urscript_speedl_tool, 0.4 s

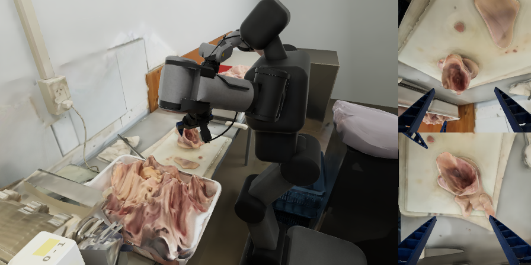R -1 527 1087, -23 96 -16, -94 -18 29, 91. L -30 551 925, -16 89 43, -89 5 -45, 100. Camera 677, 0 52 86, 100 0 0

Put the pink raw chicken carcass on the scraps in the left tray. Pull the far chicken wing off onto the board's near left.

speedl(in_tool([-0.010, 0.001, -0.011, -0.01, 0.02, 0.18]), a=5) # right
rq_move(26) # right
speedl(in_tool([-0.016, -0.007, -0.003, 0.00, -0.08, 0.19]), a=5) # left
rq_move(0) # left
